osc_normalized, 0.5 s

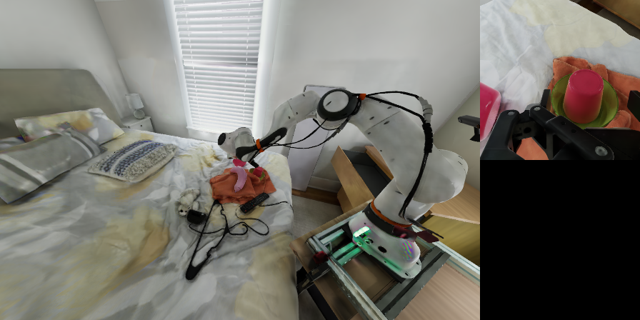R 615 220 142, 13 -70 -70, -99 -11 -7, 89. Camera -56 649 693, 75 -36 -56, -41 -91 3

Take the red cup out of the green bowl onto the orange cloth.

[0.002, 0.000, -0.002, 0.004, -0.005, 0.000, -0.99]
